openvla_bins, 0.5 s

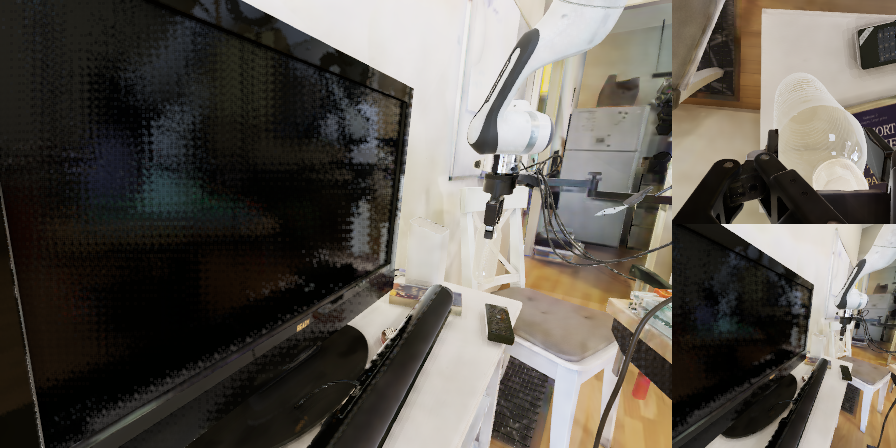R 430 27 917, -4 97 26, -55 19 -81, 63. Camera 410, 4 -97 -22

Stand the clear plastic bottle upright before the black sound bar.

127 120 119 129 128 128 69
